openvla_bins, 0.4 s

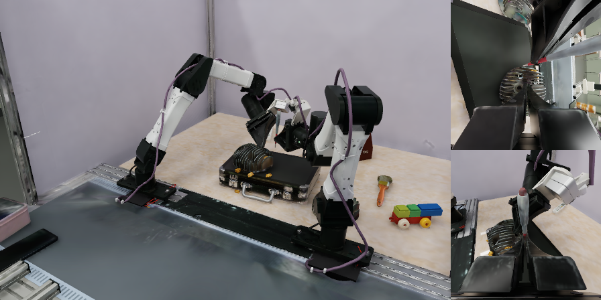R 171 -41 1268, -58 -35 74, 82 -26 52, 4. L 126 -17 1310, 39 78 -49, -46 -30 -84, 0. Camera 670, 0 -91 -42

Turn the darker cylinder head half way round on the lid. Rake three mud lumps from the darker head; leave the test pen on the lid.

127 122 124 133 128 128 0 128 118 123 132 131 121 0
